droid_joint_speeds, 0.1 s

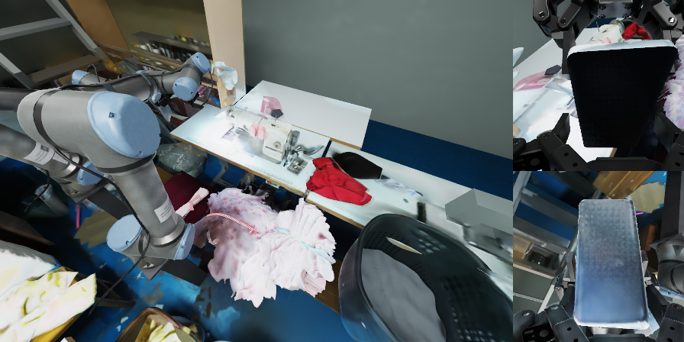R joints -61 -102 -93 -68 146 79, 468 68 401, -34 76 -56, -79 -55 -26, 75. L joints -71 -73 -140 -20 37 62, 473 88 352, 60 -64 -48, -79 -56 -26, 88. Camera 66 -757 855, 52 34 -79, 56 -83 1

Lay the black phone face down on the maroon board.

[0.00, 0.00, 0.00, 0.00, 0.00, 0.00, 0.59, -0.01, -0.02, 0.01, 0.02, 0.01, -0.01, 0.00]
